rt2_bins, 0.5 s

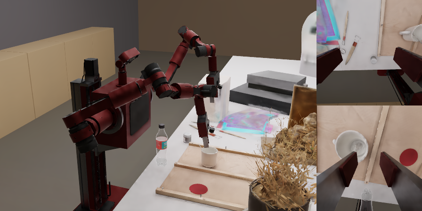R 454 96 155, 20 3 -98, 21 -98 1, 38. L 414 423 295, 9 1 -100, 0 -100 -1, 92. Base. Head 1 47. Camera 813 -1524 962, -34 88 -34, 93 36 0

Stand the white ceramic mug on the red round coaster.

0 140 133 82 130 126 130 150 128 128 128 128 128 128 1 128 128 128 128 128
